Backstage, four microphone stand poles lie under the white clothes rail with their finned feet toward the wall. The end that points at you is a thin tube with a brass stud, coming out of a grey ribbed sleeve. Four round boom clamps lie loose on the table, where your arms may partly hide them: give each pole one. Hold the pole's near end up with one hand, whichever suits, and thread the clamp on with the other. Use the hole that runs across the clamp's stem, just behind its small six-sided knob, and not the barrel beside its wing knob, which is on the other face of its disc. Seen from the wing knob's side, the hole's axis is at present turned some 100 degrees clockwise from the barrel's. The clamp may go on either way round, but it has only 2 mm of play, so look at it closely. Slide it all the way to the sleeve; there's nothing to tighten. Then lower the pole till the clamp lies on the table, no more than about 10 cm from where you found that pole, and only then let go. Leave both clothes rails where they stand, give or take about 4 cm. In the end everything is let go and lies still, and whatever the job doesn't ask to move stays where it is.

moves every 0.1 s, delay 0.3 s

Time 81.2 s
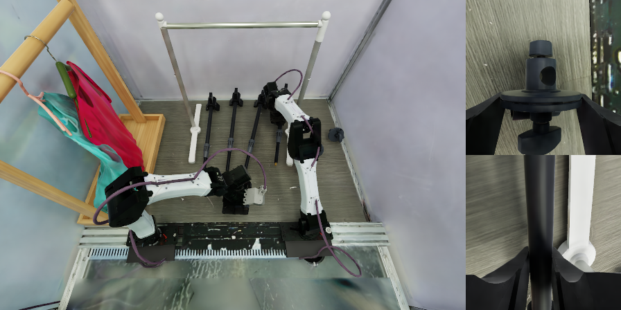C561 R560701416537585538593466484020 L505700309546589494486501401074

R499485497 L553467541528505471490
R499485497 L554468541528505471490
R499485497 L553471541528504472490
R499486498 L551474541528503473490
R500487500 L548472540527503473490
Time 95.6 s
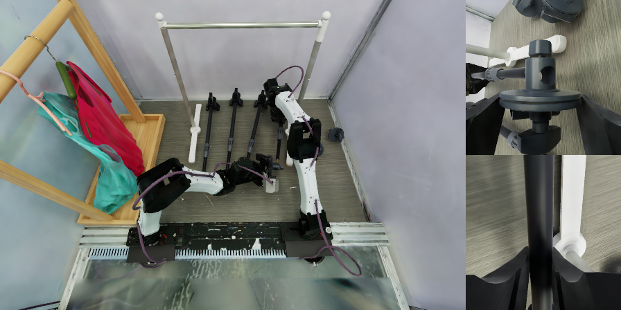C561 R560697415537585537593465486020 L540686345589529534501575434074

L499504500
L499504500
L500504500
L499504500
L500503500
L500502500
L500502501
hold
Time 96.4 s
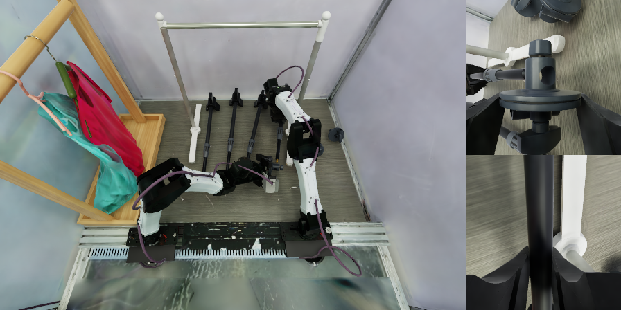C561 R560697415537585537593466486020 L540686345589530534500575434074

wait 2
L502503502
L504504504
L505506506501500499490
L507506507
L507501507
L507493507503500497490
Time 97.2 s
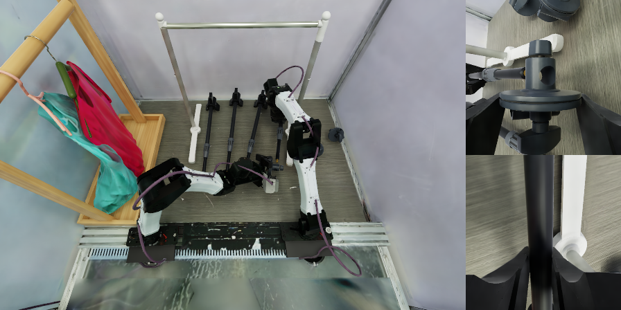C561 R560697415537585537593466486020 L540688345589531534499574433074

L507487507504500496490
L507487507504500496490
L506488507504500496490
L505489507503500496490
L505490506503500496490
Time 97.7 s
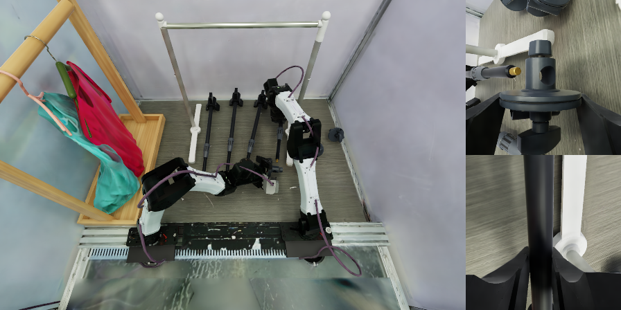C561 R560697415537585536593466486020 L540691345588533533498574432074

L503493505502500498490
L501497503
hold
hold
L499502500
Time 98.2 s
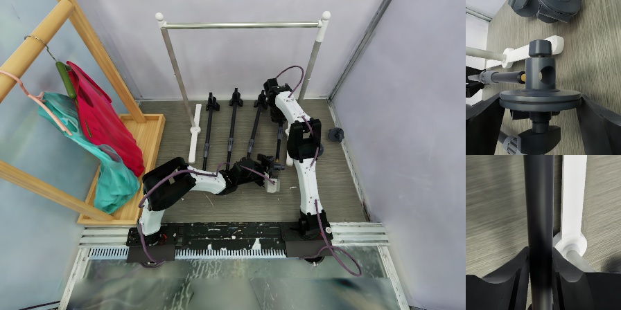C561 R560697415537585536593466486020 L542688347589529534501575434074

hold
L499502500
hold
hold
hold
hold
hold
L500502499
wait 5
L499501502
L499501505
L499501505
L500501505
L500500504
L501499502
hold
hold
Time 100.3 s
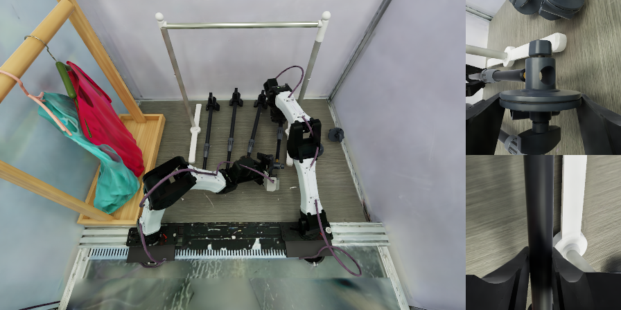C561 R560697415537585536593466486020 L541689348589529535501575434074

L501499503
L501500504
L501501505
L501502505
L501502506
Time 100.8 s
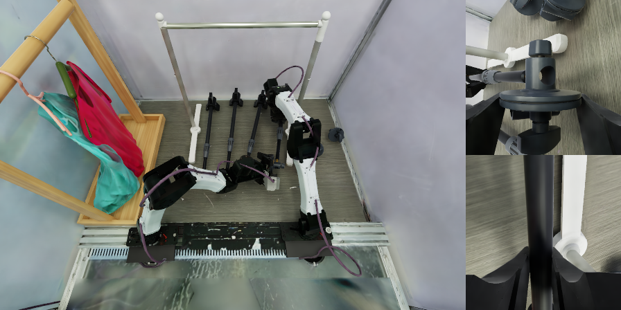C561 R560697415537585536593466486020 L542688349589529534501575434074

L501501507
L501501506
L501501507
L502501507
L502501505
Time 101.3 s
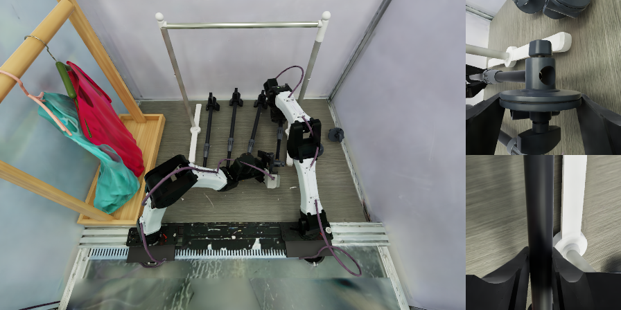C561 R560697415537585536593466486020 L542689352589529535501575434074

L501501503
hold
hold
hold
L501500505500500501490
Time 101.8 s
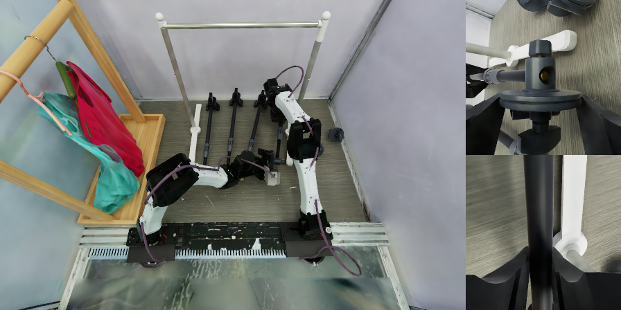C561 R560697415537585536593466486020 L542689354589529534501575434074

L502500511501500503490
L504501521502501506490
L504501529502501509490
L505500534503501510490
L506500532503501511490
L506501530503502511490
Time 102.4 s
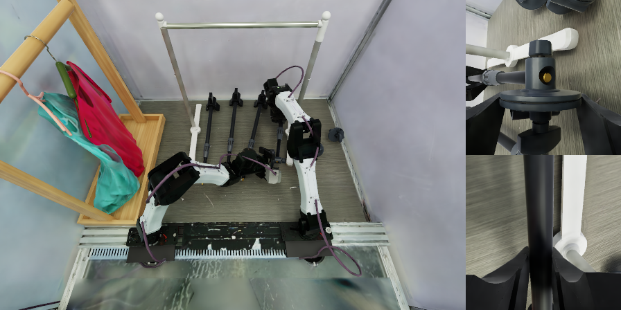C561 R560697415537585536593466486020 L544690358588534534497575434074

L505502529503502512490
L505502529503503512490
L505503529502503512490
L504503524501503509490
L503504518500502506490
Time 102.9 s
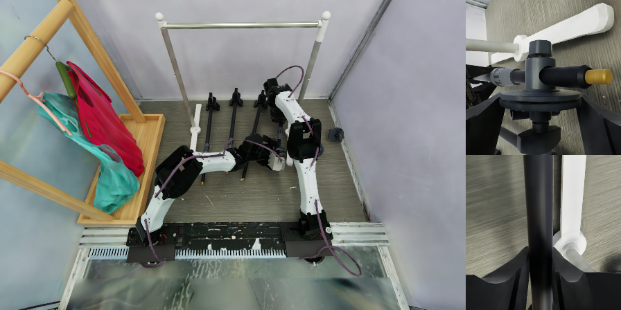C561 R560697415537585536593465486020 L546690372583543535487576437074

R500503501 L500506508502503507490
R500504501501500500490 L499507502503503510490
R499507502503500500490 L497510501506503515490
R498509502504500499490 L495514502508503520490
R497511503505501499490 L494516503510502523490
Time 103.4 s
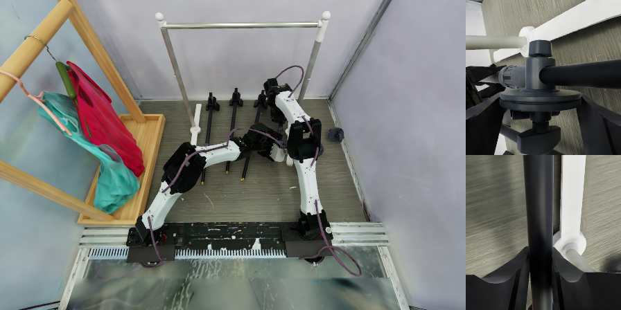C561 R560697415537585536593465486020 L548690380580549534479576439074

R496511504506501499490 L493517504512502525490
R496511505507501499490 L492517504514500527490
R496510505508501498490 L491516504515500527490
R496509504507501498490 L492515504516500527490
R497508504507500497490 L492514505517500528490
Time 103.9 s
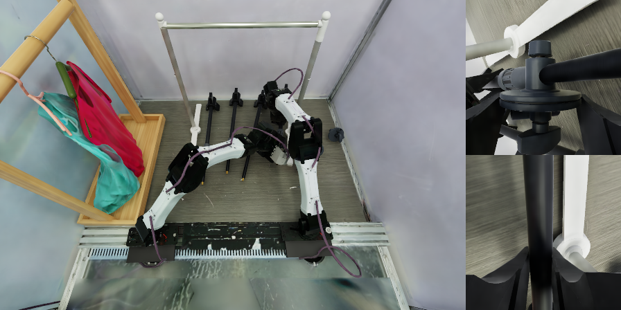C561 R560700414538584539593466484020 L548695380570564533459573446074

R497508504506500497490 L493513504515500522490
R497507504506500497490 L493513504513499517490
R497506503506500497490 L493512504511500511490
R497506503506500498490 L494512503509499508490
R498506504506500498490 L495512503509499507490
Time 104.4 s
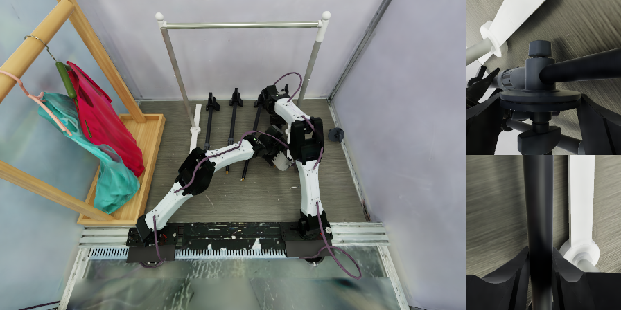C561 R560703415539581544592466481020 L547699380553574541440567455074

R498505504504500498490 L496510503508499505490
R499503503503500498490 L497508503507499504490
R498504503503500498490 L496508503506499504490
R498504503503500499490 L495508503505498503490
R498504503503500499490 L495508503504498503490
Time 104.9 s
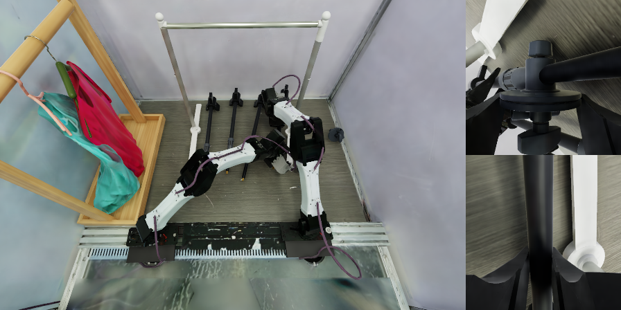C561 R560704415540579547592466479020 L547701380550575544437566460074

R498503503 L495508503504498503490
R497503503 L494508503504498503490
R498503503 L494509503504498503490
R497503502 L494508502503498503490
R497503501 L494508501502498504490
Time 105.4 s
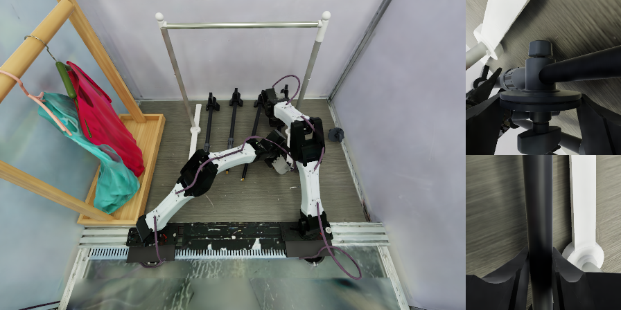C561 R560704415541578548591465479020 L547701380550574545437567461074

R497503500 L494508501501498504490
R497503500 L494508501501498504490
R497503500 L494508501501498503490
R498503500 L494508501501498503490
R498503500 L495508500501499503490
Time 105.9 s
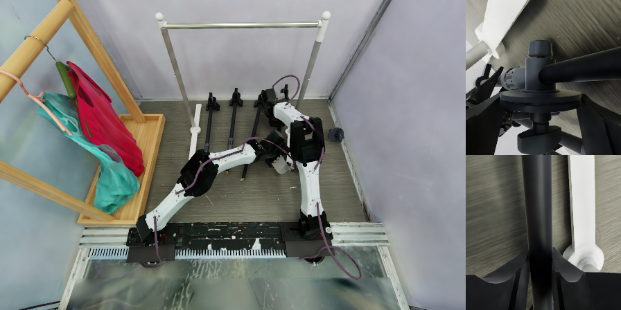C561 R560704416541577549591465478020 L547701381550573547437567462074

R498503500 L495508500
R498503500 L495508500
R498503500 L495508500
R498503499 L495508499
R499501499 L498504499497501500514
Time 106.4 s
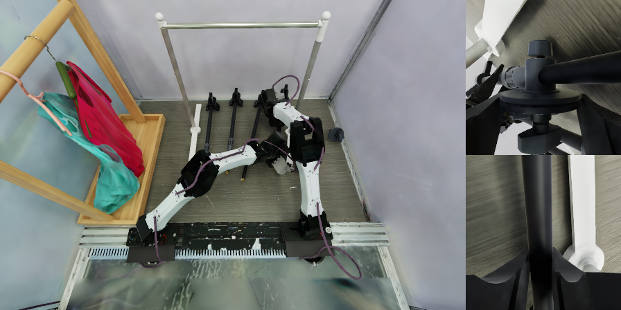C561 R560704416541577549591465478020 L547701381548572549436568463074

R501499499 L500500498497502499514
R501499499499500500528 L500501498497502499513
R502499499499499500528 L500501498496501499500
R504499500498499500526 L500502497496501499500
R508499500 L500502497495501499500
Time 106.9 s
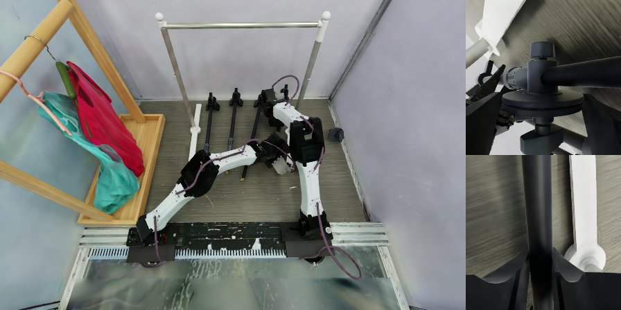C561 R559704416541576549591465477021 L547701382548572550436568464086

R513499500 L500502496495501499500
R514499500 L500502497495501499500
R513499500 L500502497496501499500
R507493496 L493493490496500500500
R501487492 L487484484497500500500
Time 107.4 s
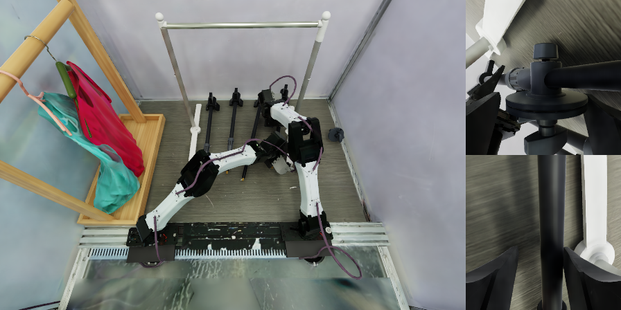C561 R556704415540577550592466478047 L547701382548572550436568464086

R492477482499499498500 L475471475
R486466474501498498500 L466455468498498500500
R486459465504497496539 L469452472498497495462
R490460458505496494539 L477456479498495490462
R498466457506497491528 L481466485497494487471
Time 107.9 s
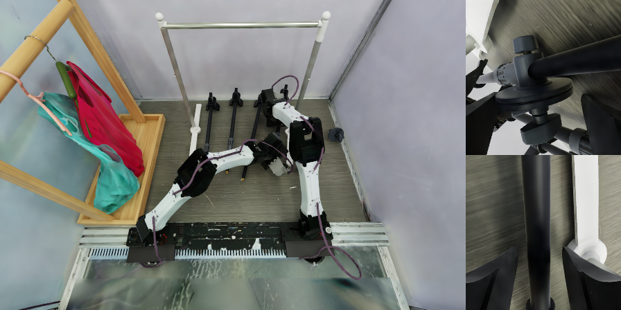C561 R557700412540577549592466479052 L538699376545576547434564460082

R504479472506499492500 L491477489498496489500
R508481476506498491500 L492479491497495487500
R509479475507497490500 L491474494496494485500
R511476467507495489500 L486470493495493482500
R507477476506496491500 L491467496497494484500
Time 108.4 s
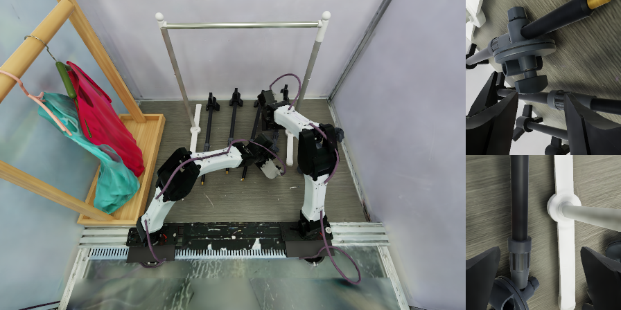C561 R555688399540573555591464481086 L532695371547576546440565454049

R509473480508496491500 L493465497496493482500
R514474480507495490500 L494468496495491481500
R516484476504495490500 L492474494494492482500
R520479475504494490500 L490474496491490481500
R521475479505493490500 L491471498490488479500
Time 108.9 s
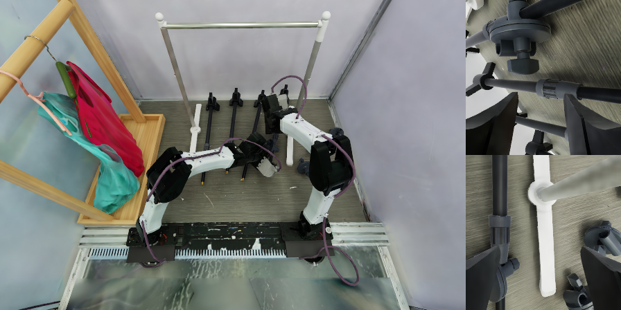C561 R559679389541567562590460484086 L526692369552573546453568444049

R527479479504492490500 L491471499488486477500
R532481481503492490500 L491472499487485476500
R534485487502492492500 L494474500486485476500
R533489491500492493500 L496476501485485476500
R529494495499490495500 L498477502485484477500
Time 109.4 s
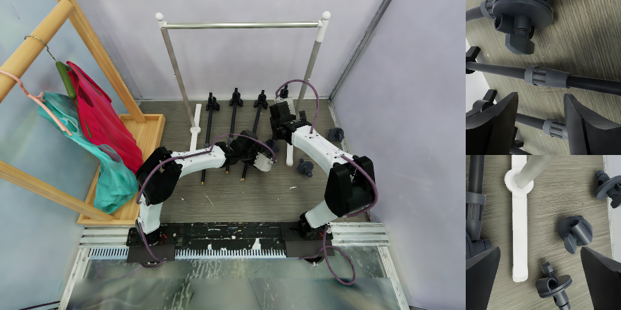C561 R566669379540560569588454490086 L519689369556570545475566429049

R527498497498489496500 L499478502485484477500
R527502500497489497500 L500479503485484478500
R526503503497488498500 L501479504485484477500
R525505506497488498500 L501479505485484477500
R524508507497488499500 L503479507485484477500
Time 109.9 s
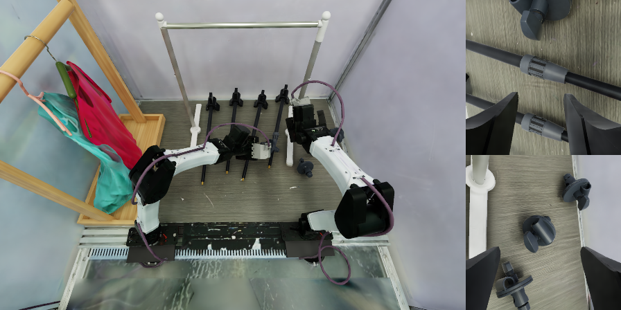C561 R581664375539557572586450494086 L516688371560566545504554416049

R523509508497488499500 L504480507485484478500
R523510509497488500500 L506482508485484478500
R522512511497487500500 L507483510485484478500
R522514513497488500500 L509484512485484478500
R521516516497488501500 L510487515485484479500
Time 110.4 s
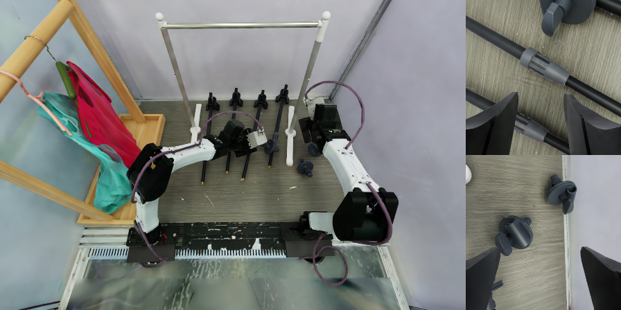C561 R593663375534560573586449502086 L514688374563563546532533411049

R521519518497488501500 L511491516485484479500
R521518519497488501500 L511495515485484480500
R521514521499489501500 L511496515484484480500
R521512523500489501500 L511495516485484479500
R521512523500490501500 L512493518485484479500
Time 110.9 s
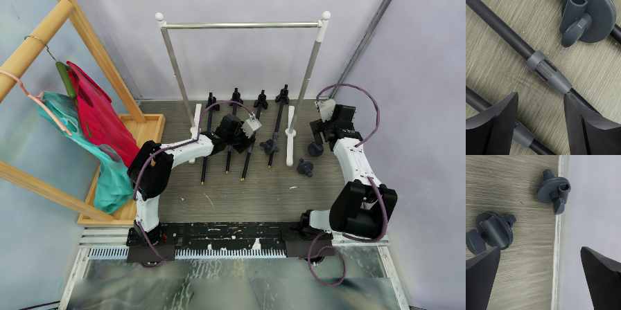C561 R604669376527565571587451511086 L514688378564559549555508417049

R521515523500490501500 L511493518485484479500
R520517522500490501500 L511494519485484479500
R519519521500491501500 L511495519485484479500
R519521521500491501500 L511496519485485480500
R518522520500492501500 L511497519485485480500
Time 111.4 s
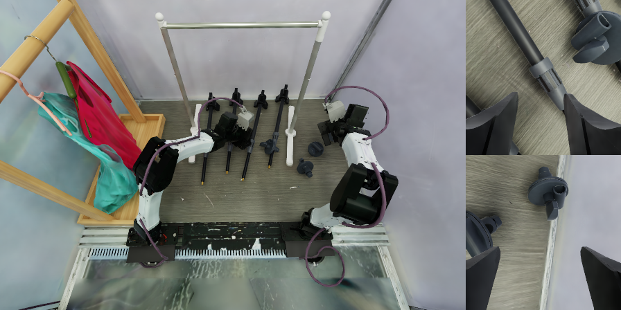C561 R614676380520569569587455520086 L514692384564557551572478434049

R517523520500492501500 L511497519485485480500
R515523518500492500500 L510498518486485481500
R512522517500493500500 L510497517488487482500
R510519516501494500500 L509495515490489484500
R506512514502495500500 L509491511495493488500
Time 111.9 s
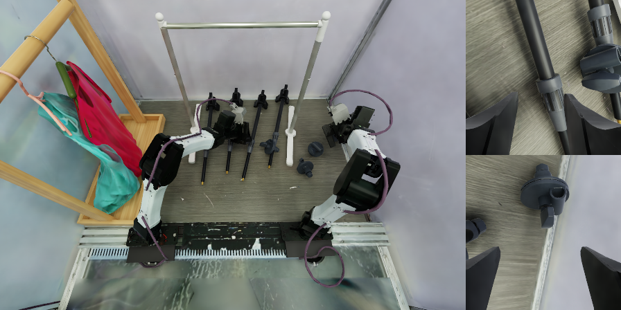C561 R621683383516572567587457525086 L515696389564557552577455455049

R505511513502495500500 L509489510497495489500
R505510512502496500500 L509488510498496490500
R505512512502496500500 L509490511498496491500
R505514511501496500500 L507492511498496491500
R504513511501496500500 L506493510498496492500
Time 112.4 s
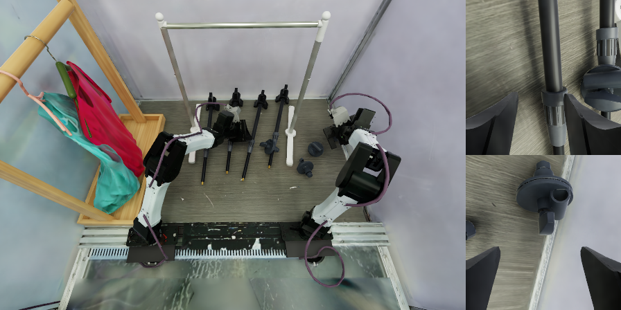C561 R623688385514573567586458529086 L515699392564556553576442470049

R505513510501497500500 L506493509498496492500
R504511510501497500500 L506492509499497493500
R503508510502497500500 L507490508501498494500
R502506509502497500500 L507488507502499495500
R501505509502497500500 L507488506503500496500
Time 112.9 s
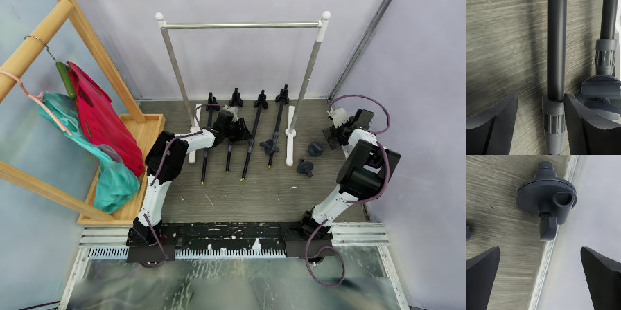C561 R624692386513574566586458531086 L515701394563556553574436479049

R501505509502497501500 L507488506504500496500
R501505508502497501500 L506489505504501496500
R501505507 L505491504503501497500
R500503504 L504493502502501498500
R500500503 L502496501
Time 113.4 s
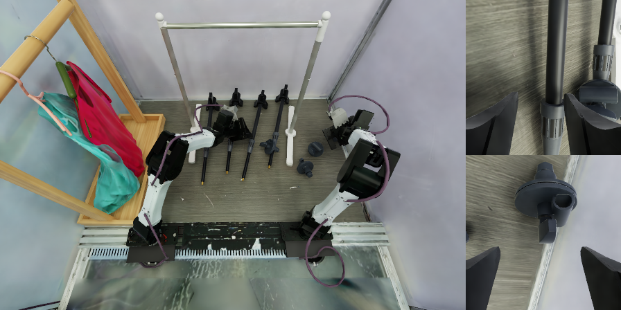C561 R624692387512574567585458531086 L516700395564554554573434480049

hold
hold
hold
hold
hold
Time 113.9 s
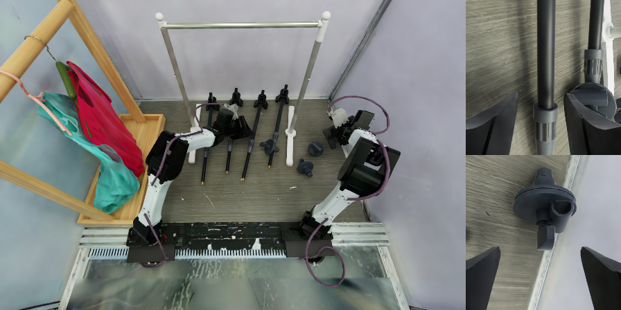C561 R625693388510573568585458532086 L517698396566552555571433478049

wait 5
R501503503 L503502502
R502505506501500500500 L506502505
R504509512 L512504510
R505512516502500500500 L517505514
R505511519 L518508513
R504509519503500499500 L516511509
R502507516503500499500 L512512505498500502500
R500502513503500499500 L509510500498500502500
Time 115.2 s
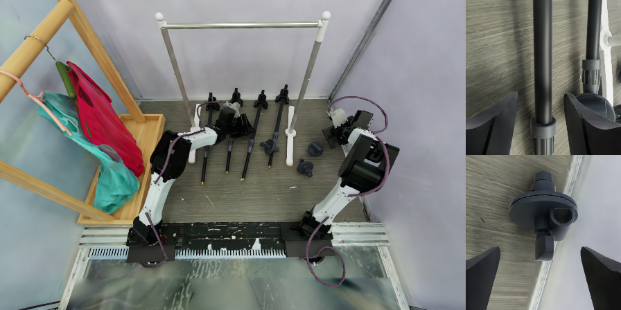C561 R627697391510573567585459532086 L521698401566550556570433477049

R498502512 L509507499
R497501512 L510505500
R497502512 L511505501
R497504512 L512506501
R497505511 L511508500
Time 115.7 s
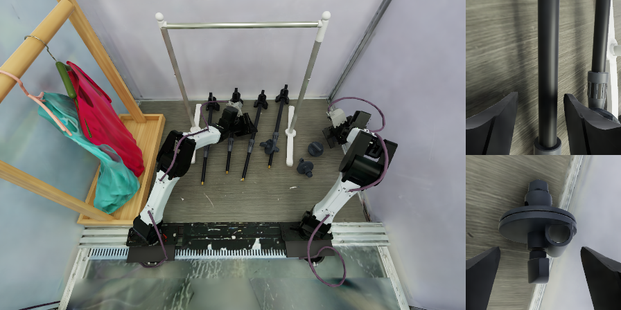C561 R628700395510572568585458532086 L523701404566551555570433478049

R497503510 L509508499
R496501508 L507505498
R495499506 L505503496
R495498505 L505501496
R495498505 L505501497
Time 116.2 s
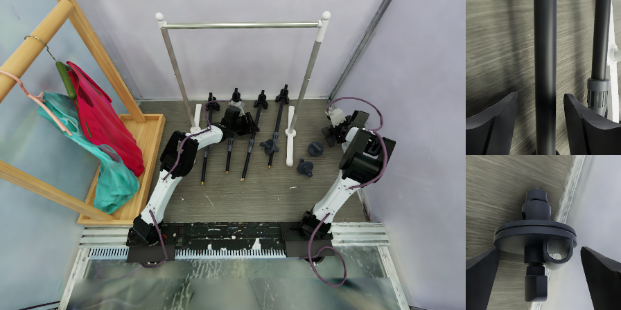C561 R629703397510572568585458532086 L525703406566551555570433477049

R496499503 L505501497
R499499502 L505501497
L503503497
R502500498 L500504499
L498503501
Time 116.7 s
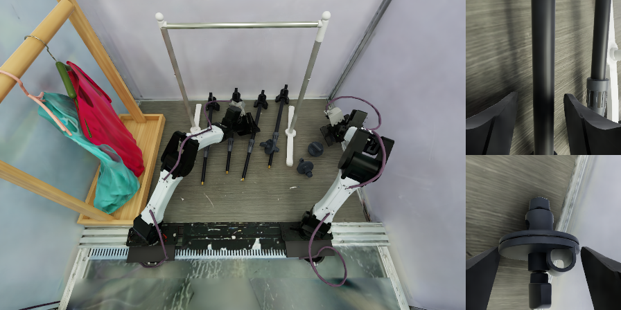C561 R627702399510571569585457532086 L526702405567551554570433477049

L498501502
L498500502
L498500502
L498500501
hold
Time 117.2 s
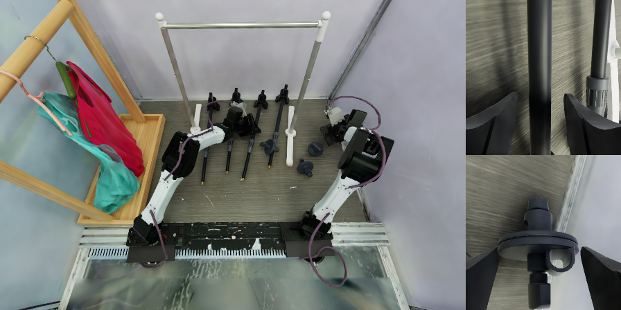C561 R627702398511571569585457531086 L527703405566552554571433478049

hold
R500500499500500500460 L500500500500500500460
R500500499500500500460 L500500500500500500460
R500500499500500500460 L500500500500500500463
R500500499500500500460 L500499500500500500481
R500500499500500500460 L500499500500500500481
R500500499500500500460 L501499500500500500481
R496490497500499500490 L500497499498500500490
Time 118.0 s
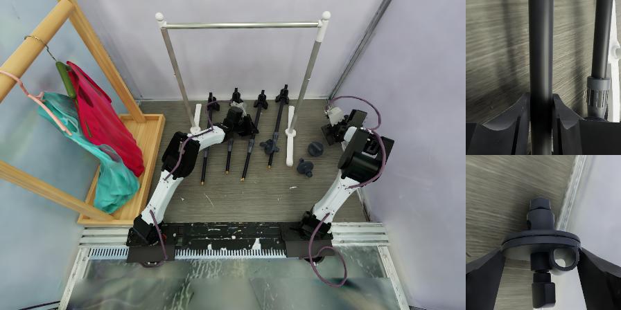C561 R628702398511571569585457531074 L527703405566552554571433478020

R493479494499498501490 L500494499497500501490
R485469488498496501490 L500492499496500501490
R477459482497493501490 L500491498495500501490
R471450481498491501490 L500491498495500501490
R465450480499488501490 L500490498495500501490
R460457478498487502490 L499490498494500501490
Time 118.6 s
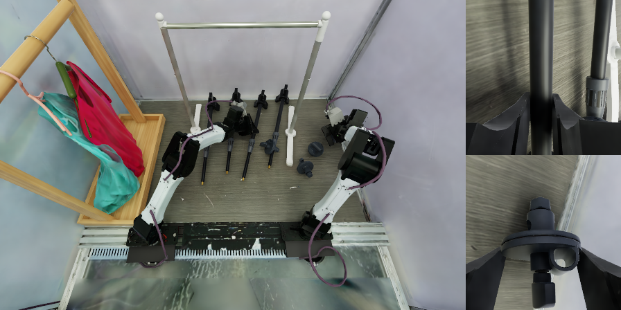C561 R626699395509574567585460533074 L527703405565554553572434479020

R458465476496486503490 L499490497494500501490
R456472472495486503490 L499489497494500500490
R454475470494485504490 L499489497494500500490
R453476469494485504490 L498489497494500500490
R452478468495484504490 L499488497493500501490
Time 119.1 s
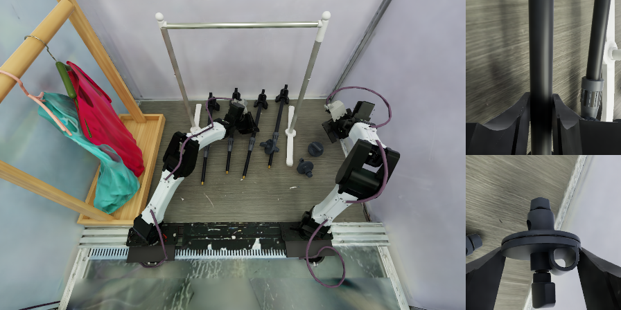C561 R617682389503574567582459541074 L527701405564557551573434482020

R451481468495484504490 L498487497493500501490
R451484466495483505490 L498486497493500500490
R450488466495483505490 L497488497494500500490
R449491466495483505490 L497488496494500500490
R447494465495483505490 L498488497494500499490
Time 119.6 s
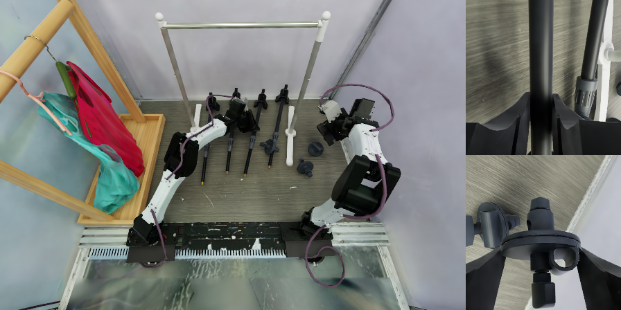C561 R603672379493577564576463553074 L527698405562561549575435486020

R447496465495483506490 L498489497494500499490
R448499465495483506490 L498490497495500499490
R449501465495483506490 L497491497496501498490
R448504465495483506490 L497492497496501498490
R448506465495483506490 L497493497497501498490
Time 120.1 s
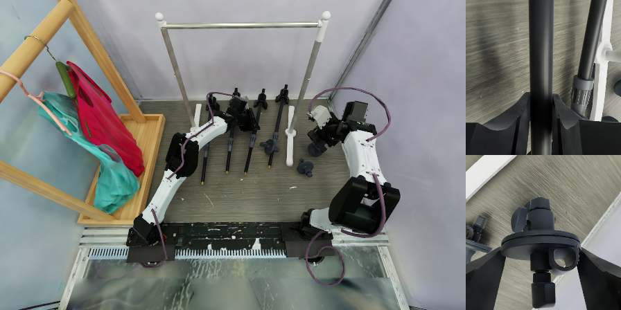C561 R588668368480578559567467566074 L528697405562563547575435488020

R449507466496483506490 L497492497497501498490
R450508466496484506490 L498493498497500498490
R450510467496485506490 L498493498
R450510467496485506490 L499492499
R464508475496490505490 L499493500
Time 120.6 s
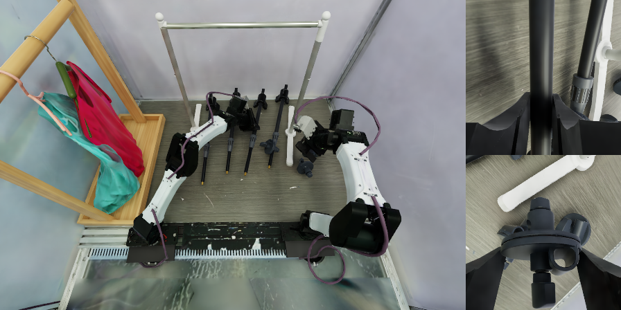C561 R572669357468579552556471578074 L527697405562564545575435489020

R466509476495491505490 L500493500
R464510476495491505490 L500493501
R457513471495489505490 L500493501
R467509477496492505490 L500493502
R470508480497493504490 L500493501
